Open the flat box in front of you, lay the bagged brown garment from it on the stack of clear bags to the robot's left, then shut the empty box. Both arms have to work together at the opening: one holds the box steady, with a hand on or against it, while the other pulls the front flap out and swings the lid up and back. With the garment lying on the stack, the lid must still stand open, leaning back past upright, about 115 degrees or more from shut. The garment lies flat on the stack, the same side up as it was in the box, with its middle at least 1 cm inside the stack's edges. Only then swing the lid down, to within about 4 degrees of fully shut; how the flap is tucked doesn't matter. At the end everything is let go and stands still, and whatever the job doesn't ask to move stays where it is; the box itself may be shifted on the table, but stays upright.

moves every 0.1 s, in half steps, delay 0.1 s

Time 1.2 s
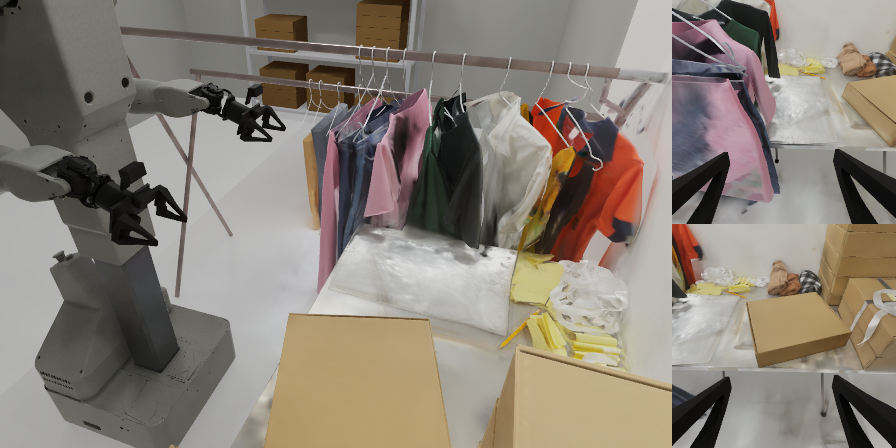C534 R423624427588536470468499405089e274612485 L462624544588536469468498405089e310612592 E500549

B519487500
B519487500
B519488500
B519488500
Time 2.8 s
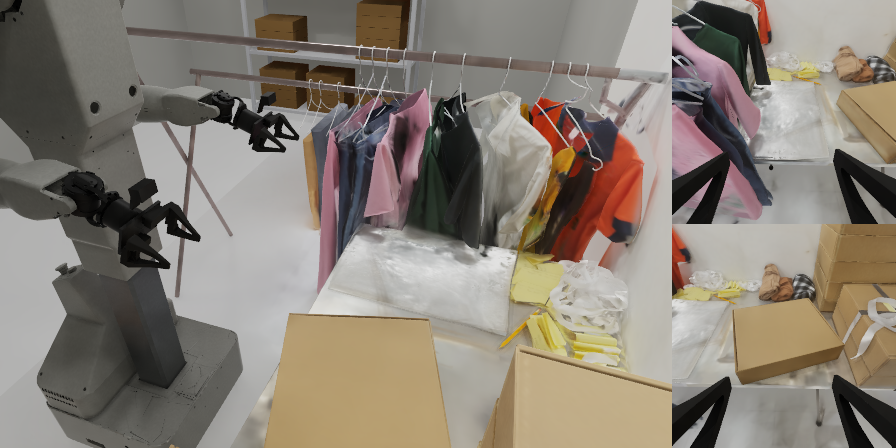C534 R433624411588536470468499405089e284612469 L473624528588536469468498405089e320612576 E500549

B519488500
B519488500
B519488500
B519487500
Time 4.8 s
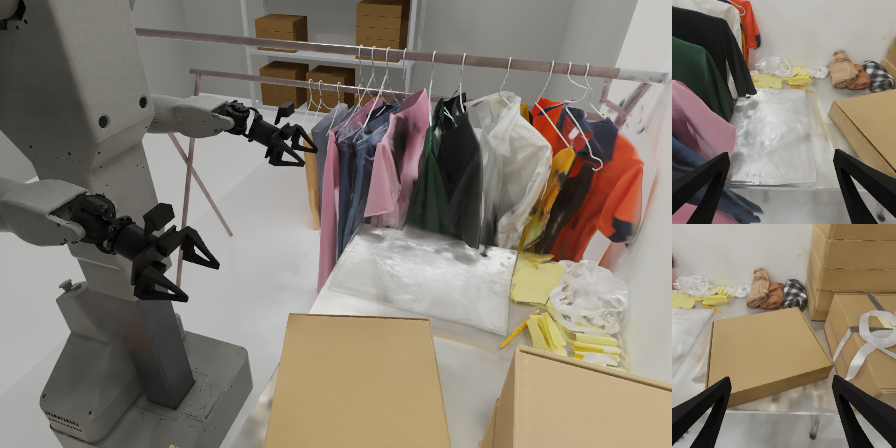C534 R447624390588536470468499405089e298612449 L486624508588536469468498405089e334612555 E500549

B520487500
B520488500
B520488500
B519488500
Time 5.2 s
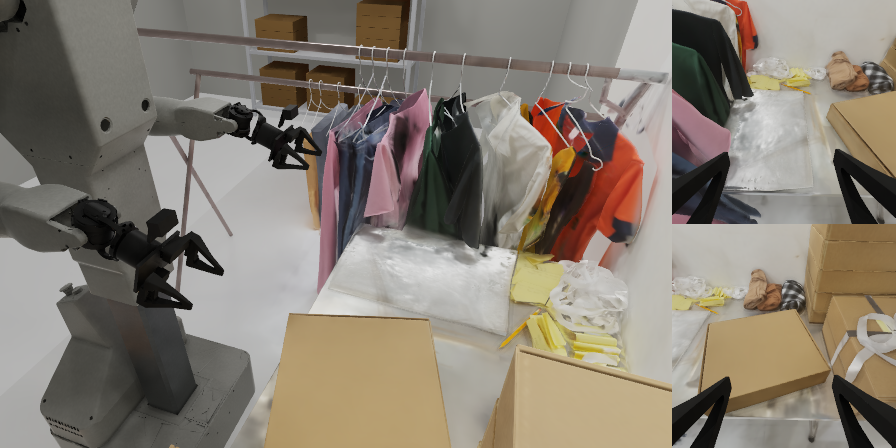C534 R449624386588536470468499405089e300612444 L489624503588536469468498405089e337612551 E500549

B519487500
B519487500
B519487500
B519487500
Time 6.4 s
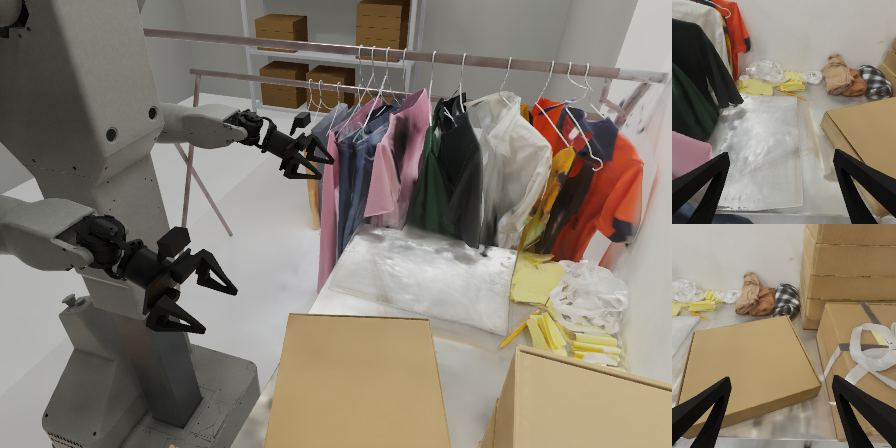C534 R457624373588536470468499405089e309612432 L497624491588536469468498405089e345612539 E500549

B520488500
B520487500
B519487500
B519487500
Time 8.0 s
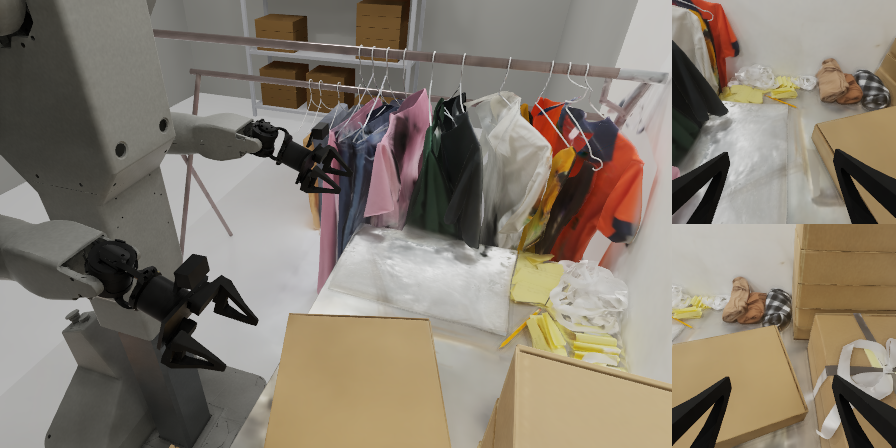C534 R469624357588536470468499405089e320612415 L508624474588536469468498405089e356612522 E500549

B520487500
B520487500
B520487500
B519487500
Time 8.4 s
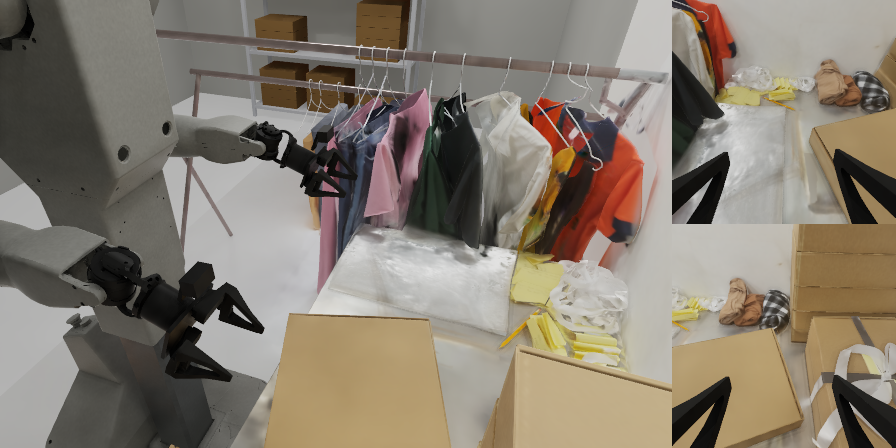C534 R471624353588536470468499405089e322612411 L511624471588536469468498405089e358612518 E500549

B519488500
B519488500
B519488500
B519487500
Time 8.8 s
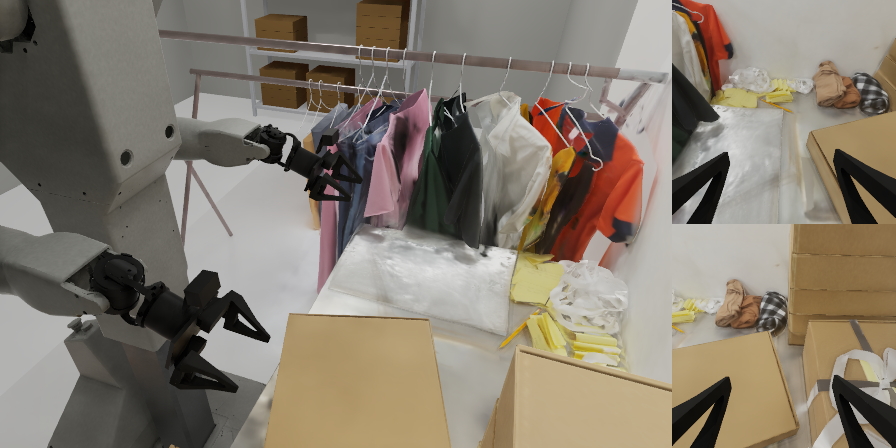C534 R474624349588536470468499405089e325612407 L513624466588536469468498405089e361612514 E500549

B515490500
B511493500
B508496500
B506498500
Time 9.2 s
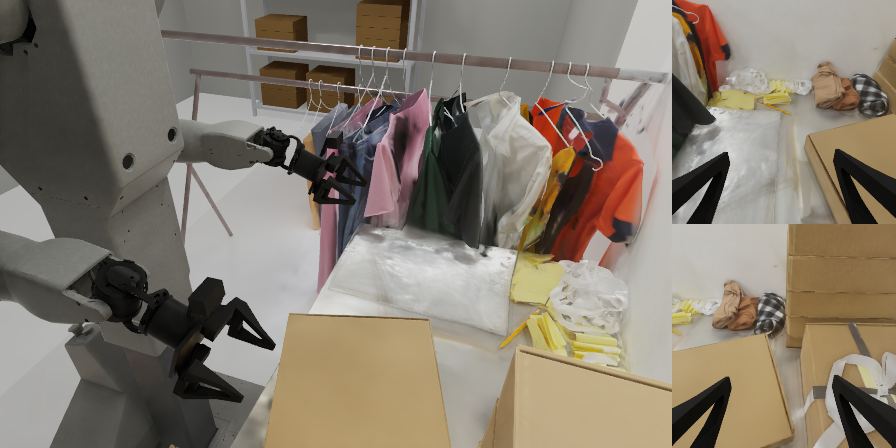C534 R476624346588536470468499405089e327612404 L515624463588536469468498405089e363612511 E500549

B505499500
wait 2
R494512506486494503500 L498514494508510491500
R489524512472486505500 L499528490518520483500
R484536516467482507500 L497542491523524481492
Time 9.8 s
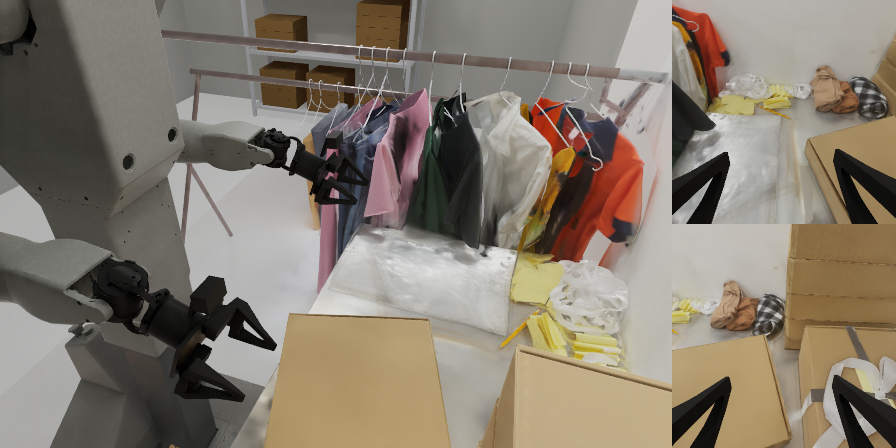C534 R476624346589534470471493405089e326612402 L516624462589532467464502407089e364612513 E500549

R481542513465482510500 L494546494523524481492
R483538512465482508500 L492542490523524480492
R486534513467482507500 L494542487523524480500
R483536512467484507500 L496540489523524480493
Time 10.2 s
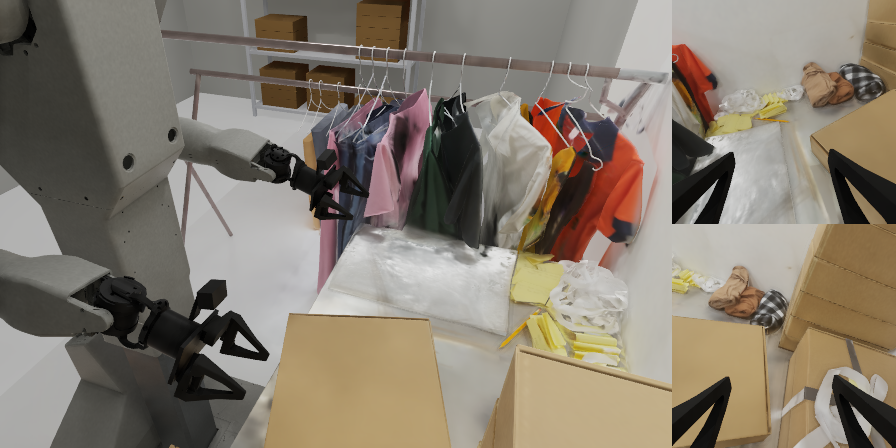C534 R474631350591532474484468407089e318609391 L515631460587525457451523416079e368610526 E500549

R483534512467484507500 L496540489523524481495
R484536514467482507500 L497540491521524482494
R485536512465482508500 L499536490521524480500
R485534512464484506500 L498538488523524480493
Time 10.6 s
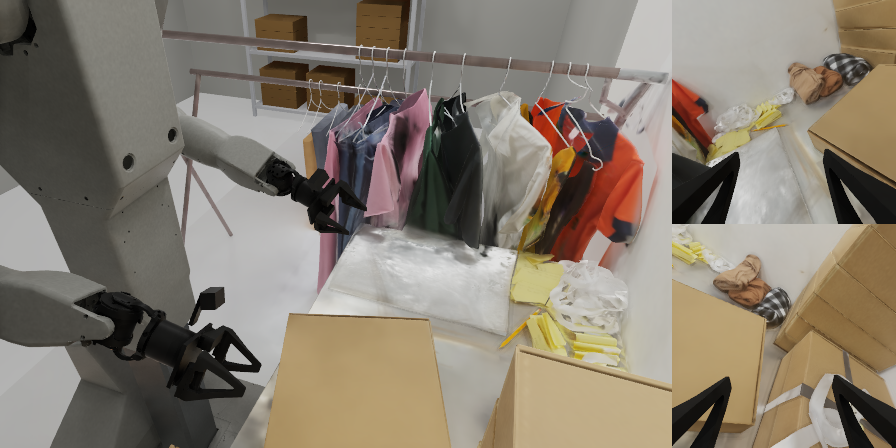C534 R471638353593530477497446416089e313605382 L514639457582520446443542430071e374609535 E500549

R485534512466484505500 L498538488522524478495
R484534514467482507500 L501536489520524478494
R483534512467482507500 L502536493521522480500
R485532512467482507500 L502534493523522480493
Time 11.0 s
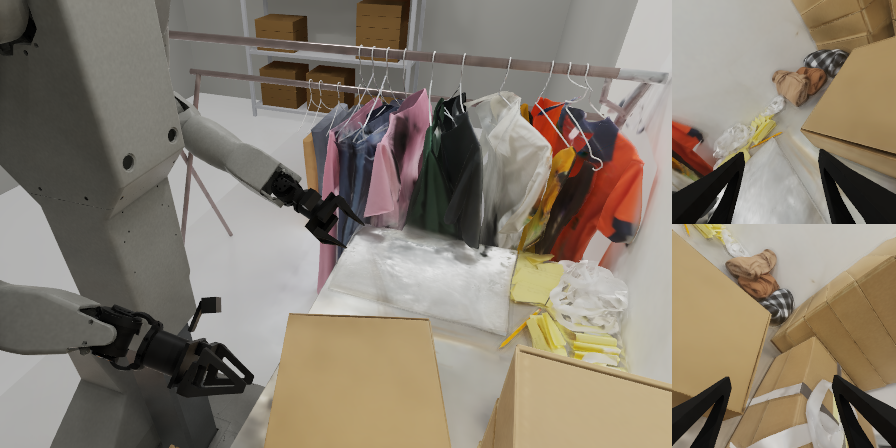C534 R468645356594529482510425435089e311602372 L513648454573518434440563450062e382608542 E500549

R485534512467482507500 L501534489522524478495
R487534511466484505500 L501536491520524478494
R487534511466484505500 L504536492520522478500
R487532513467482507500 L504534492520522478493
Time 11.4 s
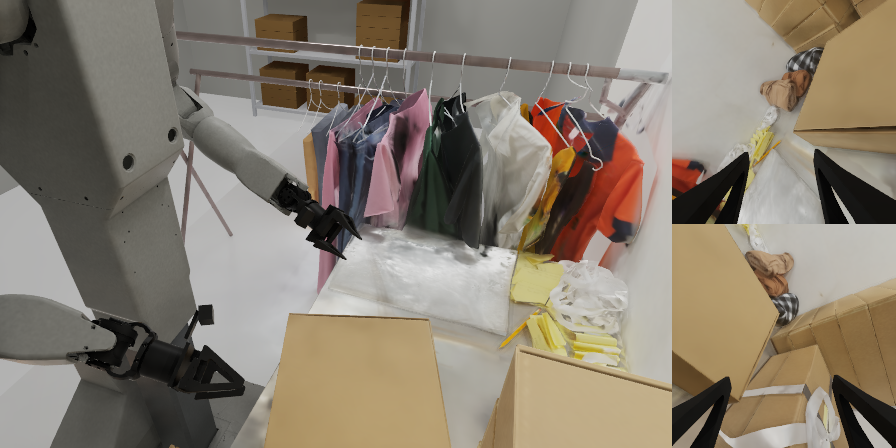C534 R465652359594530486520414453089e310600365 L512654451565517426443576468054e389607546 E500549

R491528510466482505500 L501534489521522480495
R491528505464484506500 L503534490523522480494
R490530508466484505500 L503534490520522478500
R491536510466484505500 L503534490520524478493
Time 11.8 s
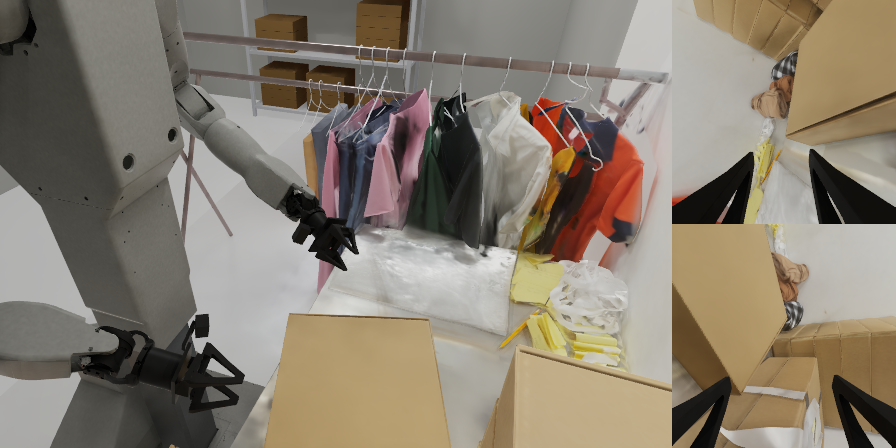C534 R462659363595532492530406481089e311598358 L511662448554520418454588492045e398607548 E500549

R491544505466484505500 L504534492520524478495
R496558501480490503500 L504530492519520481494
R499566496492496501500 L506526494518518483500
R501558497 L504518494513514487500
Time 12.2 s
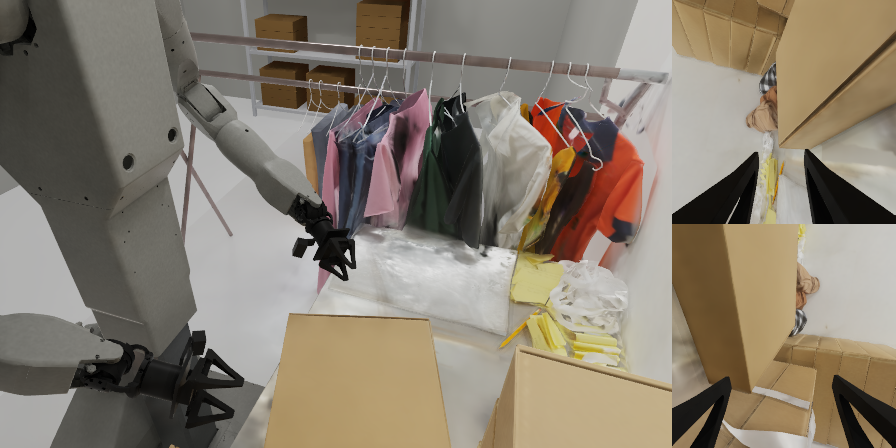C534 R460669364594533493533406499089e314598355 L510669446545525414465593508038e405607549 E500549

R504552505 L503516497511512488495
R504548505 L503516497509510489495
R505544502 L501516496509510490500
R504536501 L501510497506508494500
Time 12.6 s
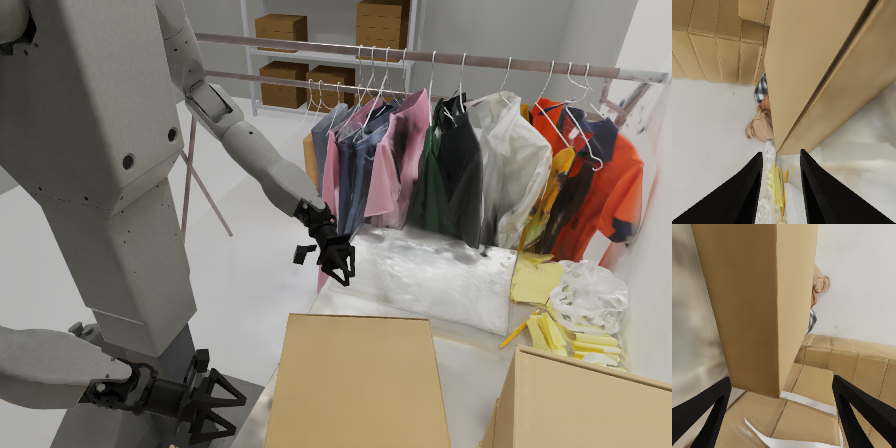C534 R460680364594533493534406499089e317602358 L510672445539528412474595518032e409607549 E500549

R504528501 L504506499504506494500
R505522502 L504506499504506494500
R505512502 L502506499
R503502503 L499508498505506496500
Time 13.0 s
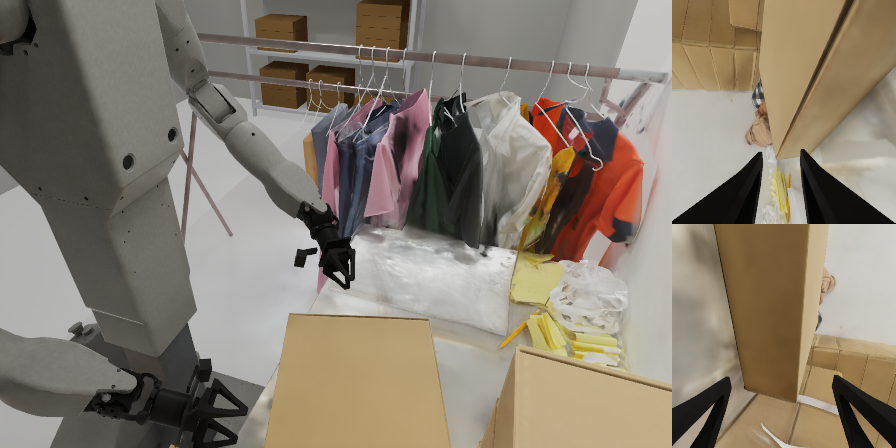C534 R460686364594534493534406499089e320604360 L510674444537529412478595523032e412607549 E500549

R503498503 L499512498508508493500
R503498503 L499514496508510491500
R503496503 L503512497508508491500
R503496503 L504512499508508493500
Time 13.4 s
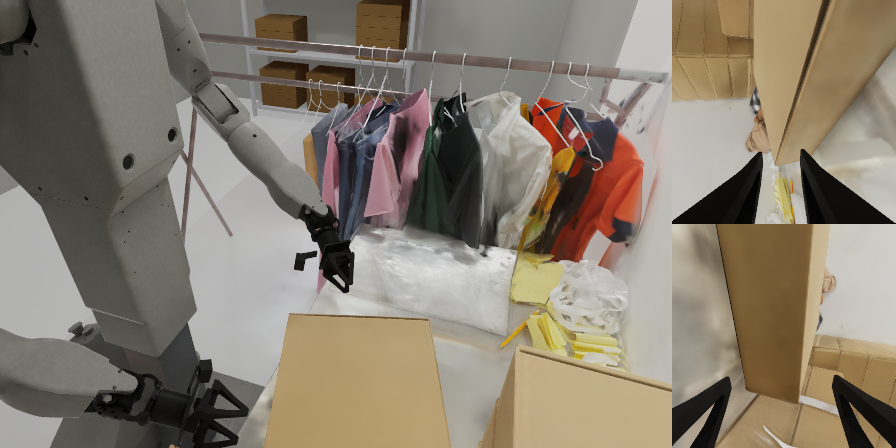C534 R460686364594534493534406499089e320604360 L509677443533532411484595528032e414607549 E500549

R503498503 L504506499504506494500
L504502501
hold
hold
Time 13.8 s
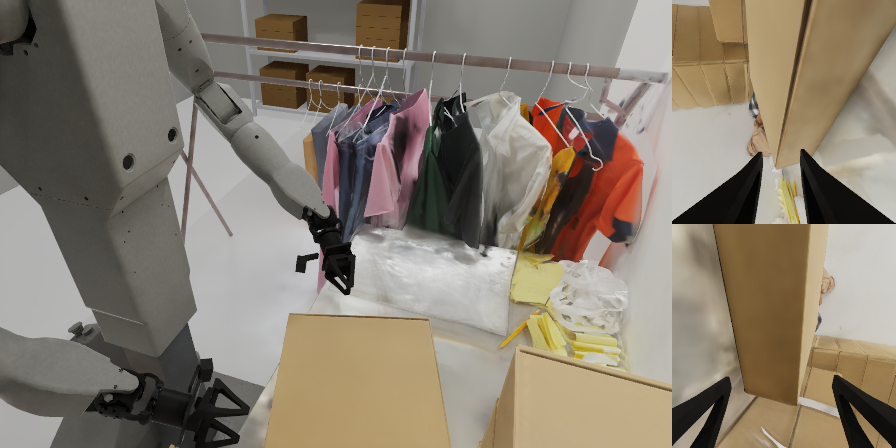C534 R460686364594533493533406499089e321604360 L510678443531533411488594531032e416607548 E500549

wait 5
R512508498 L504514480493500498492
R525516498 L507528459485498494492
R535518498499498498500 L508532444484498495493
R535514498 L505524439484498497500
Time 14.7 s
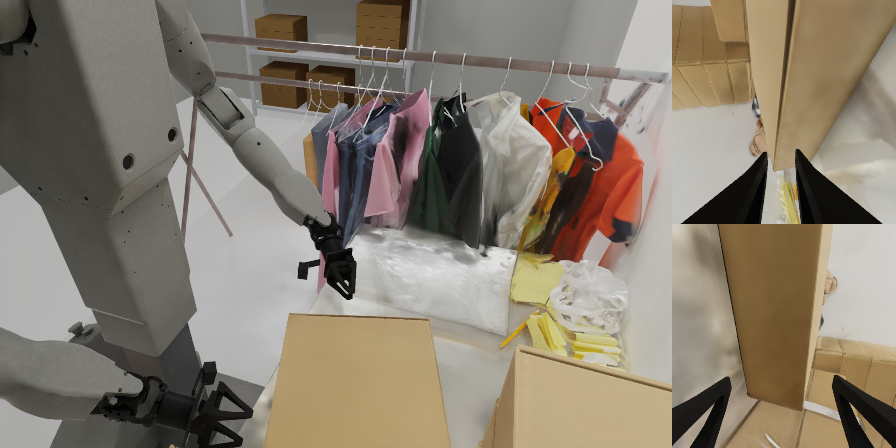C534 R463688364594533494533406499089e323606361 L510682440532528409491596526023e417609544 E500549

R522508497 L506512462491498499500
R516510497 L507504472
R513516500 L506502475
R509516501 L504502480
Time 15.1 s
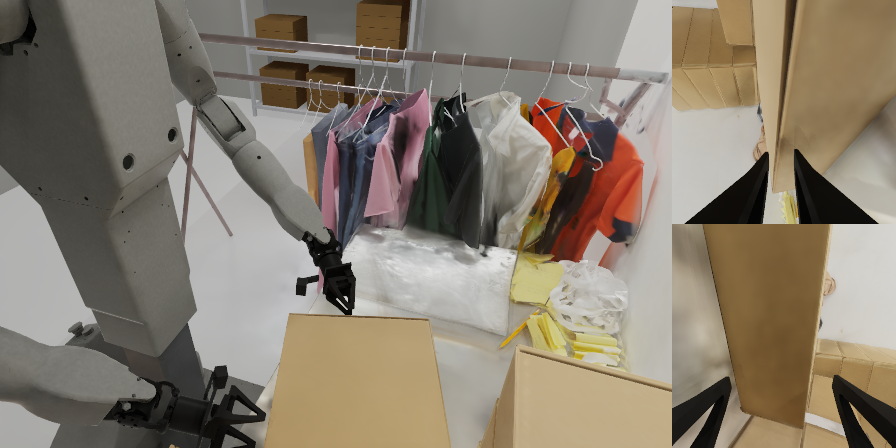C534 R467690363594532494532405500089e328608361 L511684432533522408492598520022e419613536 E500549

R510506503 L498508482
R508502499 L494516489
R506502500 L494518496
R504504501 L499514496
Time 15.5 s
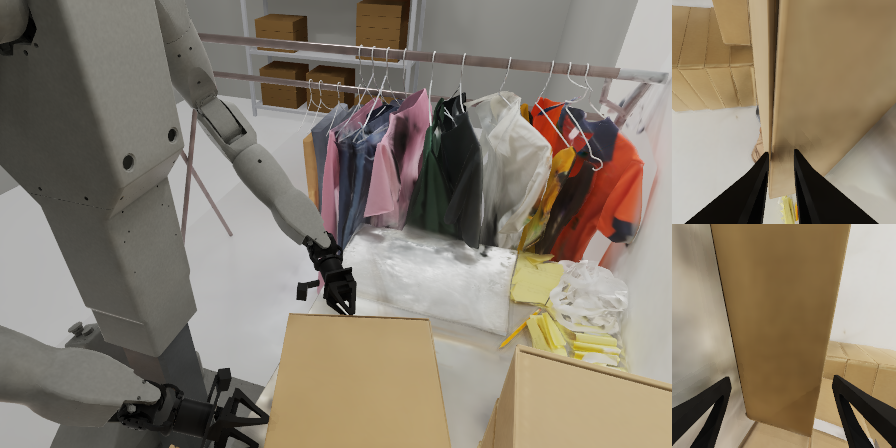C534 R469692364594532494532405500089e330610362 L510687431533522408491597521022e420614533 E500549

R503504501 L499512496
R503502501 L499514496
R504502501 L497518497
L497518497
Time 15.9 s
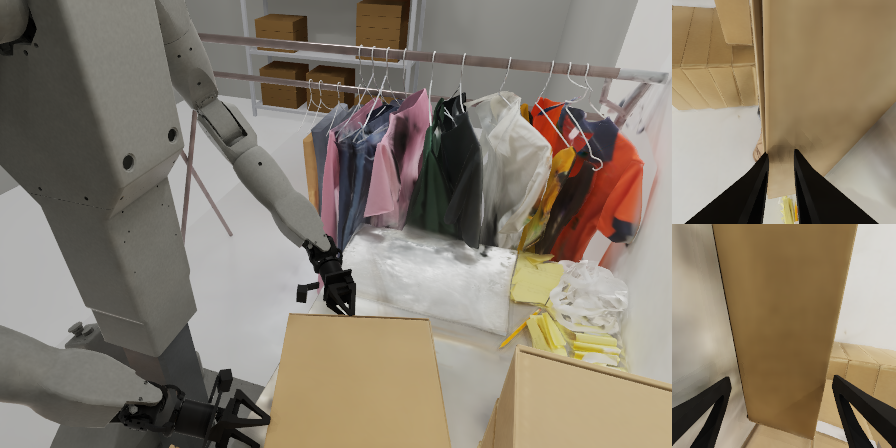C534 R469693364594532494533405500089e330610363 L510687430533519408492598518022e420614532 E500549

L497518499
L496516499507500502500
L494516500507500502500
L494516500507500502500
L496516499507500502500
L496514499507500502500
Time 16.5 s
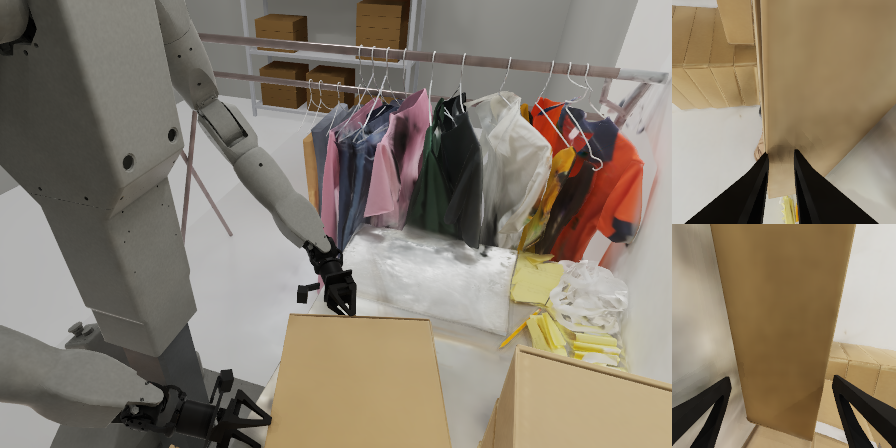C534 R470693364594532494532405500089e331610363 L511687430533519408493598517022e420614532 E500549

L496514499
L496512499
L496512499
L496512501
L496512501
L496512499
L496512499
L496512499
L496512501
R506506500 L494512500
R515512499 L494512500
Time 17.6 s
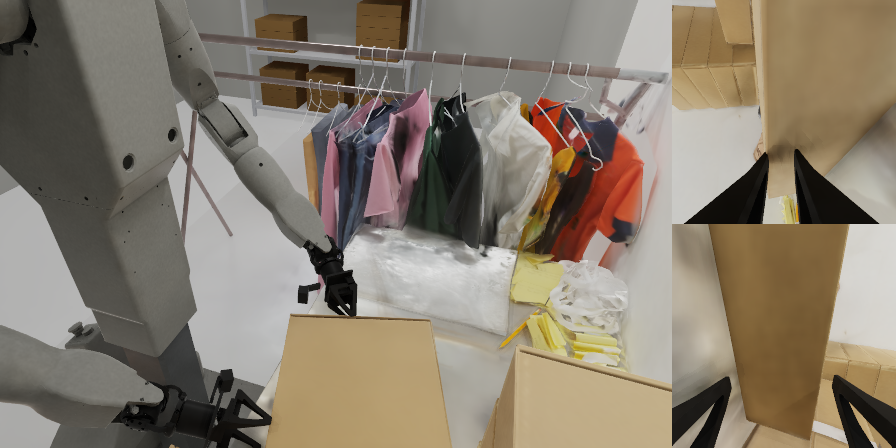C534 R470693364594532494532405500089e331610363 L511687430533519408493598518022e421614532 E500549

R518508498 L496512499
R519500500 L496512499
R516500499 L494512500
R519502500 L494512500
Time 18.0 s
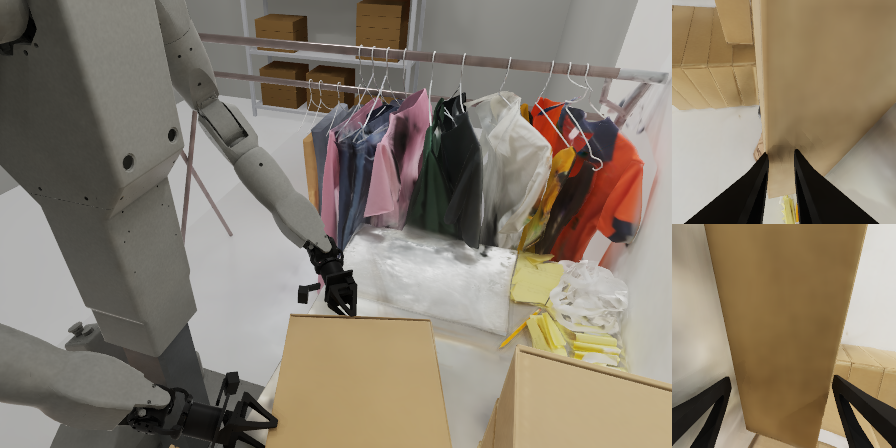C534 R473695364594532494532405500089e334612363 L511687430533519408493598518022e421614532 E500549

R517502500 L496512501
R517498500 L496512499
R513494500 L494512500
R508490499 L496512499
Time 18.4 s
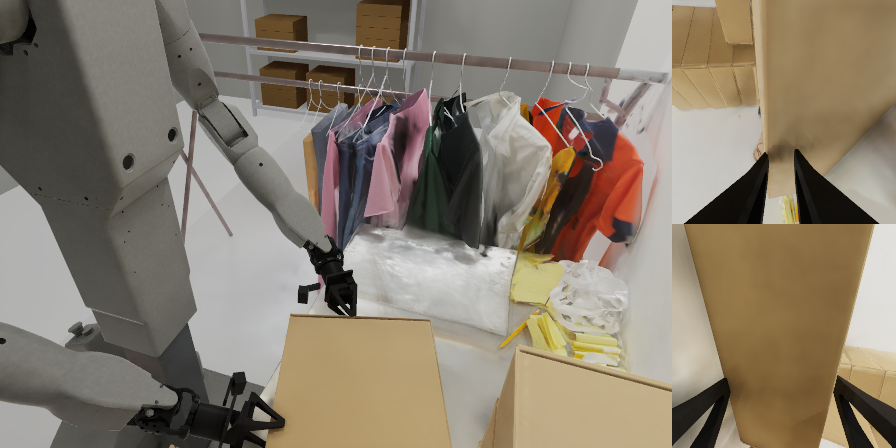C534 R476695364595532494532405500089e336612364 L511687430533519408493598518022e421614532 E500549

R500480500499500492500 L496512501
R495472498500500481500 L494512502
R491466499500500470500 L494512500
R487468498499500466500 L492512501
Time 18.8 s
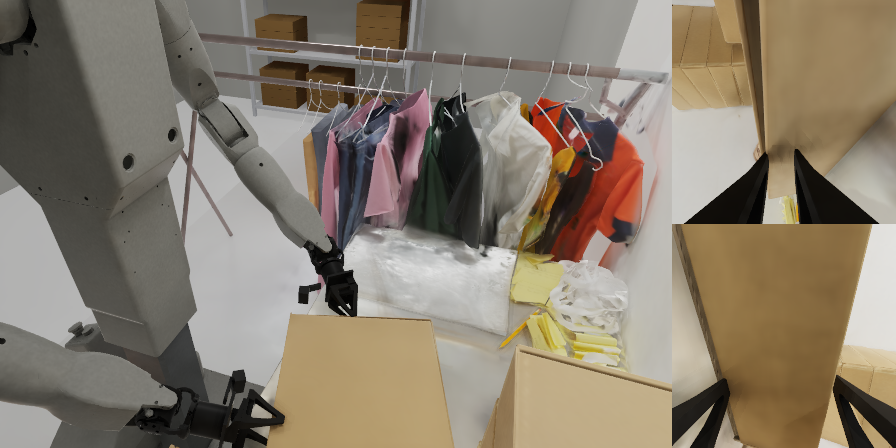C534 R476691364597524494524403500089e336613364 L512687430534520408493598518022e421614532 E500549

R485470501498500465500 L492512503
R485470501498500465500 L492512503
R490460501500500477500 L492512503
R496450499501500489500 L492510503
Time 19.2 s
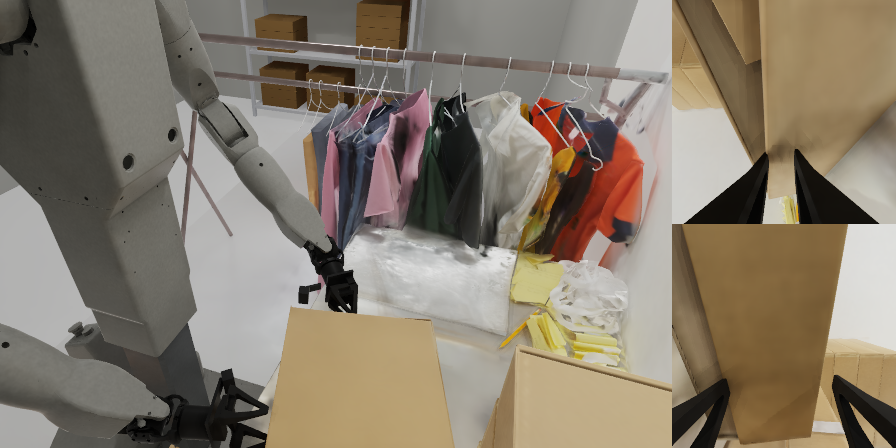C534 R472685364600500494501400501089e335613367 L512687430534520408493598518022e421614532 E500549

R495436498499500492500 L494510502
R490436495 L492510503
R491460492e472488499 L492510503
R494484494e487496506 L494510502
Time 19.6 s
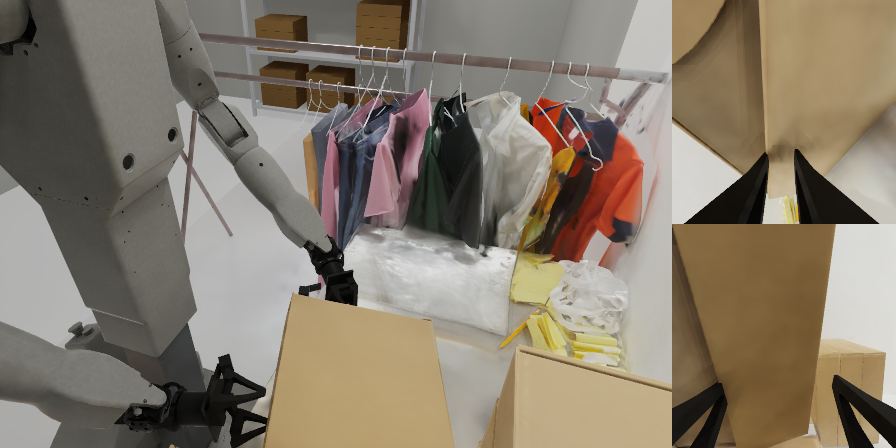C534 R473673365600495496495400501089e332611366 L512687430534520408493598518022e421614532 E500549

R494502496 L494510502
L492512503
L492510503
L492510503
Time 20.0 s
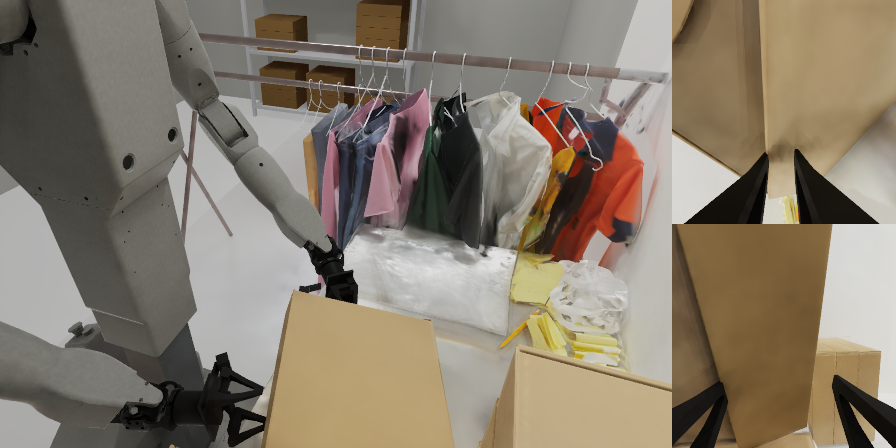C534 R472672364600495496495400501089e330611366 L512687430534520408493598518022e421614532 E500549

L492510503
L492510503
L494512502
L492510503
L492510503
L492510503
L492510503
R508468499501500497500 L494510502
R515438499501500496500 L492510503
R520414502499498492500 L492510503
R523410499499498490500 L494510502
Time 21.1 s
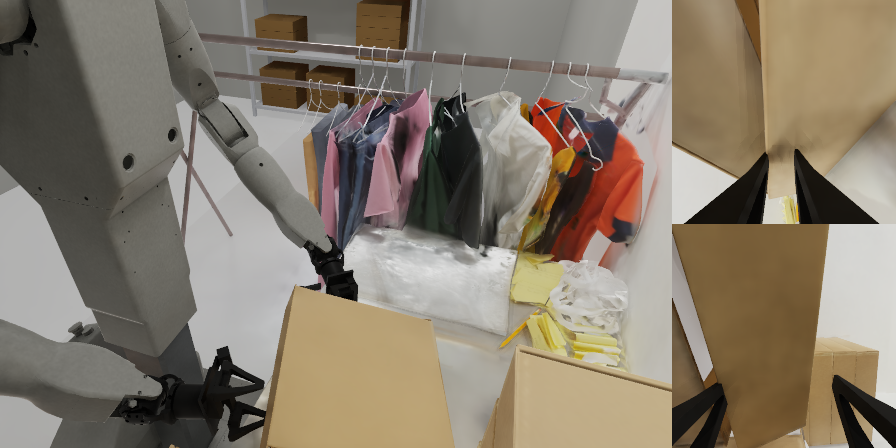C534 R473664365600494495494400501089e328609365 L512687430534520408493598518022e421614532 E500549

R529408498499496492500 L492512503
R533404497499494492500 L492510503
R542402498497490492495 L492510503
R550404498498490494495 L492510503
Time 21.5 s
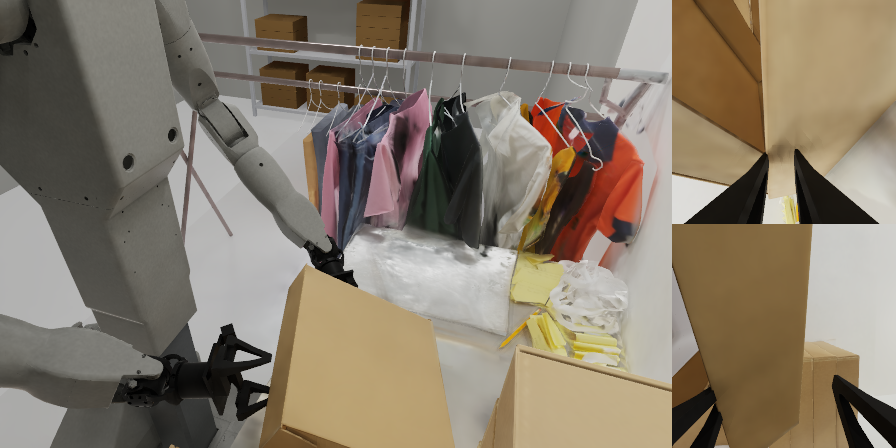C534 R478650365600491498491400501088e327608361 L512687430534520408493598518022e421614532 E500549

R566402496498492494490 L492510503
R575398497498492494492 L492510503
R582402499498490494489 L492510503
R584404499498490494493 L494510502
